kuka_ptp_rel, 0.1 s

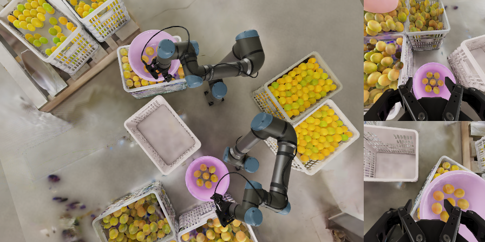R joints -97 -74 -87 -98 89 -27, 382 -489 473, 22 -4 -98, 32 -94 11, 88. L joints -45 -54 -110 -85 73 39, 372 372 426, 47 1 -88, 3 -100 0, 88. Camera 403 -102 1473, -4 -7 -100, -93 37 1

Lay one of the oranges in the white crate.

R: PTP_REL {A1 -2.17, A2 -1.88, A3 0.47, A4 0.03, A5 -0.09, A6 -4.43}
